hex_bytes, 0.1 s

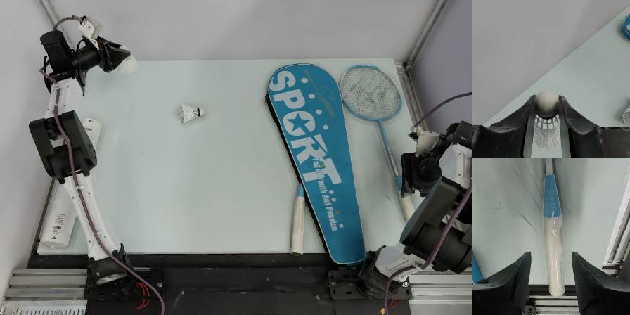R 449 877 408, 0 96 28, 100 0 0, 46. L -353 747 816, 70 9 71, 71 5 -71, 23. Camera 947, -2 86 51, 100 2 0

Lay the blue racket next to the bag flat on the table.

7F9803804800800800774800800800800800800DD2
